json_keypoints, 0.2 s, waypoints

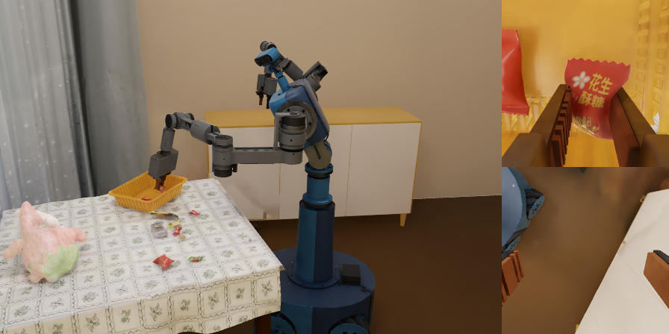R 305 -487 246, 11 1 -99, 60 -80 6, 68. L 652 254 59, 24 -5 -97, -32 -95 -3, 18. Base. Head 35 42. Camera 12 2032 818, 13 -93 -34, -99 -14 0
{"right": {"points": [292.1, -488.1, 365.3, 279.0, -451.6, 243.5, 331.8, -521.7, 248.5]}, "left": {"points": [622.9, 260.7, 175.3, 645.3, 236.1, 58.4, 657.7, 272.5, 59.5]}, "base": [0.0, 0.0, 0.000], "head": [0.616, 0.741]}

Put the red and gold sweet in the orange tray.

{"right": {"points": [292.0, -488.2, 365.1, 278.9, -451.5, 243.3, 331.7, -521.7, 248.3]}, "left": {"points": [623.3, 260.6, 165.4, 646.3, 239.1, 48.5, 656.8, 269.5, 49.4]}, "head": [0.613, 0.742]}
